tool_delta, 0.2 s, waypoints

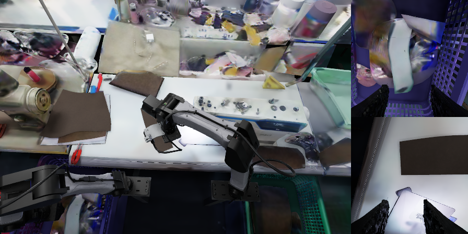R -12 755 308, -1 100 1, -38 -1 92, 41. L -499 940 28, 5 99 10, 100 -5 6, 50. Camera 888, 2 88 47, 100 -2 0

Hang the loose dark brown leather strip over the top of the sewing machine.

R498495504503498498499 L492488565504507505489
